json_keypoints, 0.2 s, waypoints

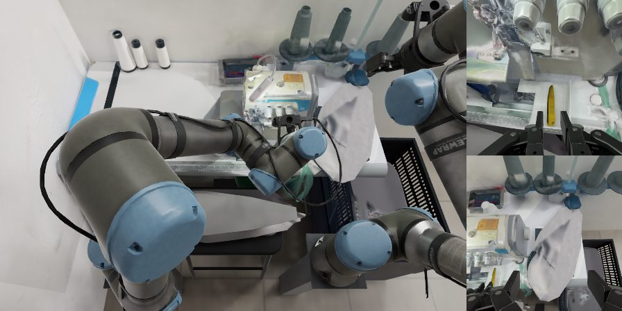R 378 -368 404, 47 -2 -88, -2 -100 1, 87. L 332 -133 98, 47 8 -88, 12 -99 -2, 26. Camera -160 32 919, 50 -2 -87, 0 -100 2
{"right": {"points": [321.6, -365.7, 510.1, 378.6, -314.1, 403.5, 376.5, -421.4, 404.4]}, "left": {"points": [275.1, -142.8, 202.9, 334.8, -156.1, 97.2, 329.1, -110.8, 98.1]}}

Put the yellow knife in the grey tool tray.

{"left": {"points": [276.5, -141.2, 197.8, 336.6, -155.6, 92.4, 331.3, -110.1, 93.2]}}
